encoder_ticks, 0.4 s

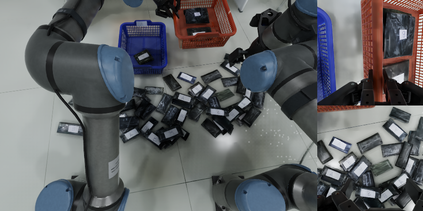R joints -73 -76 -117 -63 86 15, 463 -327 264, 26 0 -97, 0 -100 0, 88. L joints -98 -135 -51 -73 56 -16, 783 -87 231, 8 -57 -82, 4 -82 58, 16. Camera 73 -1 753, 41 0 -91, 0 -100 0
1212,1188,721,1327,3028,2219,88,937,514,1469,1218,2691,1870,16

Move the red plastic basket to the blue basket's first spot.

1212,1188,721,1327,3028,2219,87,911,454,1411,1344,2721,1847,0
